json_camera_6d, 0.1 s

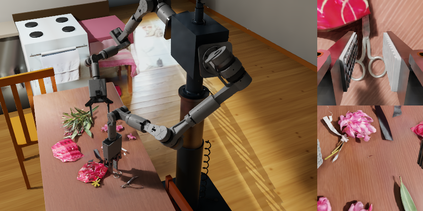R -315 53 1880, 13 98 -17, -98 10 -17, 81. L -227 312 1730, -6 80 60, 58 -46 67, 24. Base. Camera 1261, 0 -83 -56
{"right": {"position": [-0.315, 0.053, 1.880], "rotation": [0.148, -0.192, -0.970, -0.980, 0.103, -0.170], "gripper": 0.081}, "left": {"position": [-0.227, 0.312, 1.730], "rotation": [-0.810, -0.387, 0.442, 0.584, -0.458, 0.670], "gripper": 0.024}, "base": [0.000, 0.000, 0.000]}

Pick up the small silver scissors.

{"right": {"position": [-0.313, 0.056, 1.878], "rotation": [0.164, -0.193, -0.967, -0.975, 0.116, -0.189], "gripper": 0.081}, "left": {"position": [-0.228, 0.313, 1.730], "rotation": [-0.810, -0.386, 0.441, 0.584, -0.458, 0.671], "gripper": 0.025}, "base": [0.000, 0.000, 0.000]}
